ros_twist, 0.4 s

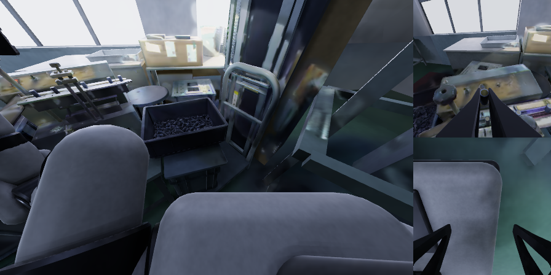R 153 -199 -261, 0 1 -100, 0 -100 -1, 89. L 463 604 466, 87 48 -11, 47 -88 -10, 12. Base. Camera 63 60 505, 70 -1 -72, 0 -100 1

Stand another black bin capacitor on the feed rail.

right_twist: {linear: {x: 0.000, y: 0.000, z: 0.000}, angular: {x: 0.00, y: 0.00, z: 0.00}}
right_gripper: {position: 0.089}
left_twist: {linear: {x: -0.030, y: 0.027, z: -0.097}, angular: {x: -0.19, y: -0.01, z: 0.06}}
left_gripper: {position: 0.000}
cmd_vel: {linear: {x: 0.000, y: 0.000}, angular: {z: 0.000}}
